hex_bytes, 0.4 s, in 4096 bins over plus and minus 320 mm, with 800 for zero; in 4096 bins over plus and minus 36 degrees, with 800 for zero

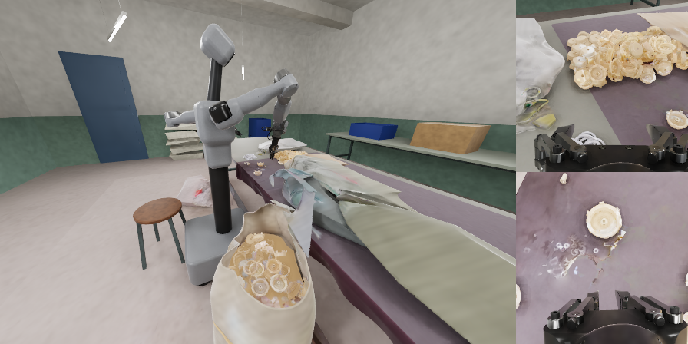R 109 381 1235, -15 98 16, 67 -2 74, 20. L -157 243 1526, 81 59 -3, -1 -4 -100, 88. Camera 471, 0 37 93, 100 -1 0

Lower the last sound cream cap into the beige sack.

9EF81093382999E7E3C14800800800800800800000
